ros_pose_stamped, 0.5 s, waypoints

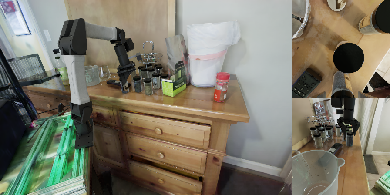R 244 209 74, 18 -7 -98, -24 -97 2, 64. Camera 138 -588 360, 25 85 -46, 94 -33 -9
pose: {position: {x: 0.2436, y: 0.2088, z: 0.0742}, orientation: {x: 0.988, y: -0.120, z: 0.093, w: 0.022}}
gripper: {position: 0.0635}

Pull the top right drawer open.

pose: {position: {x: 0.2473, y: 0.2026, z: 0.1280}, orientation: {x: 0.981, y: -0.098, z: 0.165, w: 0.021}}
gripper: {position: 0.0594}
